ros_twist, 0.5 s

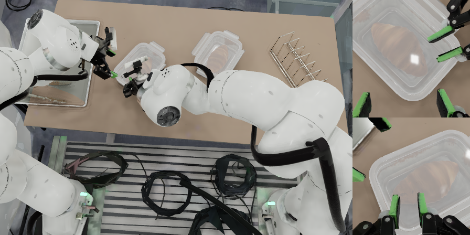R 412 173 76, 66 40 -63, 52 -85 0, 22. L 456 253 87, 10 -50 -86, -98 -19 0, 80. Camera -149 10 1114, 37 1 -93, 5 -100 1

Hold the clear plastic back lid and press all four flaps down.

right_twist: {linear: {x: 0.000, y: 0.000, z: 0.000}, angular: {x: 0.00, y: 0.00, z: 0.00}}
right_gripper: {position: 0.022}
left_twist: {linear: {x: 0.129, y: -0.054, z: 0.026}, angular: {x: 0.39, y: 0.08, z: 0.00}}
left_gripper: {position: 0.081}
